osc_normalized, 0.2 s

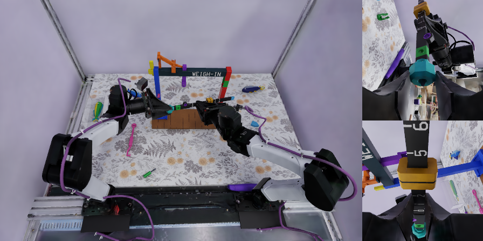R 335 -67 244, 93 28 -22, -24 2 -97, 16. L 302 63 254, 26 -96 -7, -18 -12 98, 33. Camera -199 42 899, 57 -4 -82, -3 -100 2

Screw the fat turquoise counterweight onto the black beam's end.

[0.001, -0.003, -0.004, -0.009, -0.002, -0.001, 1.00, -0.002, -0.005, -0.006, 0.073, -0.213, -0.017, 1.00]
